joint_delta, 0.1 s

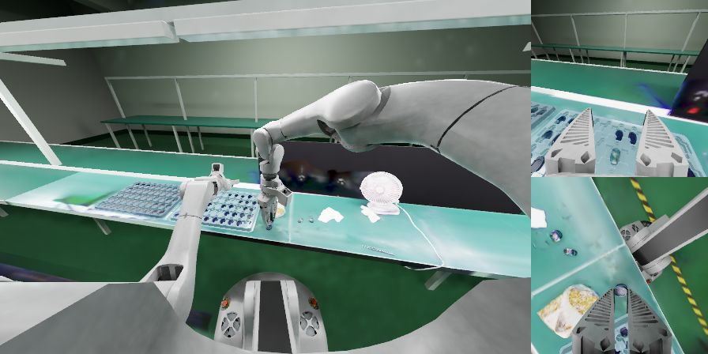R joints 19 9 -134 -50 -62 66 -14, 272 2 42, 0 0 -100, -77 64 0, 29. L joints 67 0 -1 -101 0 55 -1, 512 237 111, 89 0 -46, 1 -100 1, 119. Base. Camera -237 25 570, 87 -1 -50, -1 -100 0

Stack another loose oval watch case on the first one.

R493507498512495500494497 B500500500
